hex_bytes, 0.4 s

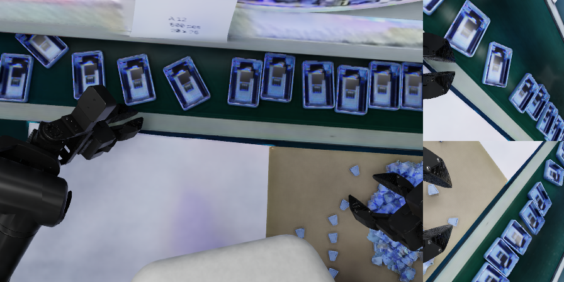R 312 870 56, -36 79 50, 78 -3 62, 60. L -161 881 207, 48 78 41, 63 2 -78, 13. Camera 953, 0 98 17, 100 0 0

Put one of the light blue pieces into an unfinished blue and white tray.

7A078E82D83A7B37AD5B089F8578D57B87CE84BDF2
